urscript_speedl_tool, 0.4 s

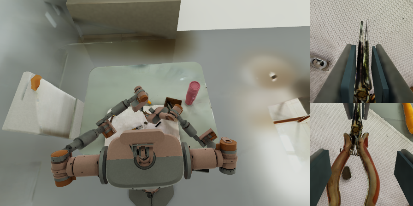R -35 1183 560, -48 76 44, 68 0 73, 50. L -103 1219 614, 0 100 1, 69 -1 72, 12. Camera 1334, 0 88 48, 100 0 0

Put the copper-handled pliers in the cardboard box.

speedl(in_tool([0.003, -0.013, 0.003, 0.00, 0.01, -0.01]), a=5) # right
rq_move(87) # right
speedl(in_tool([-0.014, -0.008, -0.009, 0.01, 0.01, -0.02]), a=5) # left
rq_move(255) # left
